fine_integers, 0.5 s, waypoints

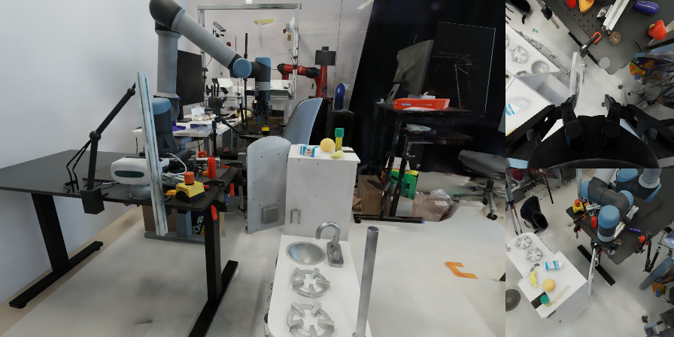R 426 244 776, -1 0 -100, -68 73 1, 58. Camera 642 -1108 974, -18 93 -31, 98 19 0
42593,24354,77635,11495,-29122,-31,5767

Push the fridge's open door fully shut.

37762,23005,69435,10279,-29687,1,5782
